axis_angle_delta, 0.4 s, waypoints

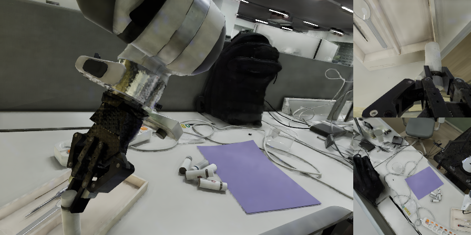R 340 310 118, -25 46 -85, -93 -37 7, 22. Camera 75 327 366, 80 -49 -36, -45 -87 18

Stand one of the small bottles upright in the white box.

position: 1.5 2.4 -0.8; rotation: 0.51 -0.42 0.75 5.8; gripper: 0.0
